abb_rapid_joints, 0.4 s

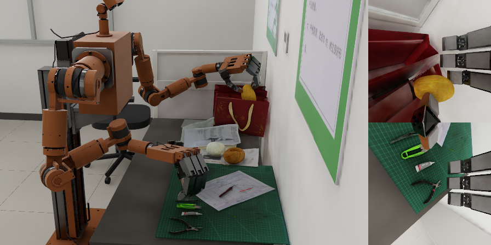R joints 88 -76 -123 -116 -77 67 63, 383 -377 105, 0 -1 -100, -14 99 -1, 54, tips -134 -49 135, -154 -111 132, -132 -141 130, -108 -166 117. L joints -96 -73 -125 95 -104 -55 -79, 615 489 242, 24 22 -95, 86 40 31, 38, tips -131 60 129, -143 114 123, -106 130 125, -83 155 114. Camera 517 -1776 866, -10 93 -34, 99 10 0
T_ROB_R: MoveAbsJ [88.0,-75.8,-122.7,-116.2,-77.5,67.2,63.4], vmax, fine, tool0;
T_ROB_R: g_MoveTo 54.2;
T_ROB_R: Set_thumb [-133.7,-48.8,134.5];
T_ROB_R: Set_index [-153.8,-111.2,131.7];
T_ROB_R: Set_middle [-132.0,-140.6,130.2];
T_ROB_R: Set_ring [-108.0,-165.5,117.3];
T_ROB_L: MoveAbsJ [-96.3,-72.7,-124.7,94.9,-104.4,-54.9,-78.9], vmax, fine, tool0;
T_ROB_L: g_MoveTo 37.9;
T_ROB_L: Set_thumb [-130.7,60.2,129.3];
T_ROB_L: Set_index [-142.9,114.1,123.1];
T_ROB_L: Set_middle [-106.5,129.5,125.1];
T_ROB_L: Set_ring [-83.2,154.8,114.2];

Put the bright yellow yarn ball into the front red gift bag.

T_ROB_R: g_MoveTo 53.2;
T_ROB_R: Set_thumb [-134.2,-48.5,134.6];
T_ROB_R: Set_index [-153.1,-110.7,131.8];
T_ROB_R: Set_middle [-131.6,-140.3,130.3];
T_ROB_R: Set_ring [-107.3,-164.9,117.4];
T_ROB_L: MoveAbsJ [-95.6,-73.9,-124.7,91.7,-107.1,-56.4,-73.8], vmax, fine, tool0;
T_ROB_L: g_MoveTo 37.3;
T_ROB_L: Set_thumb [-130.9,59.9,129.5];
T_ROB_L: Set_index [-143.6,114.7,123.0];
T_ROB_L: Set_middle [-106.5,129.6,125.1];
T_ROB_L: Set_ring [-83.4,155.1,114.2];
